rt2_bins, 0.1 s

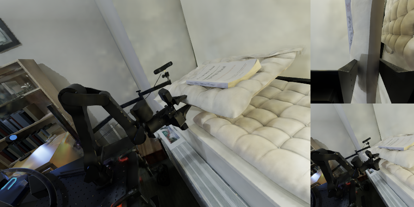R 446 55 166, 98 17 11, 11 -2 -99, 30. Camera 322 -384 411, -1 91 -42, 91 -17 -38

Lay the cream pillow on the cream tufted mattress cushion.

0 129 124 128 128 129 127 255
